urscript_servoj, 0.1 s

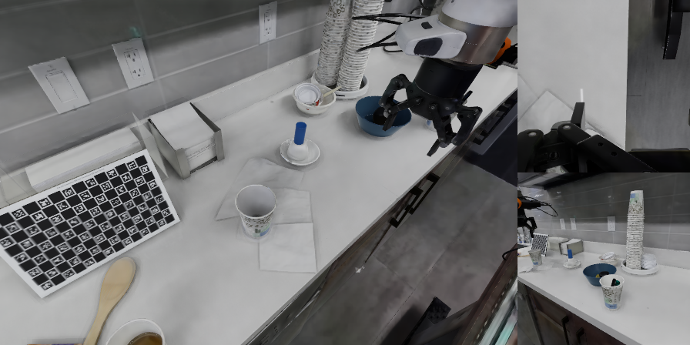R joints 16 -24 2 -139 1 116 -72, 401 131 242, 1 1 -100, -100 0 -1, 88. Camera 273 600 581, 52 -43 -74, -63 -78 1
servoj([0.2756, -0.4174, 0.0363, -2.4238, 0.0221, 2.0195, -1.2618])
rq_move(1)

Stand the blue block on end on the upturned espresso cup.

servoj([0.2778, -0.4470, 0.0461, -2.3913, 0.0188, 1.9514, -1.2453])
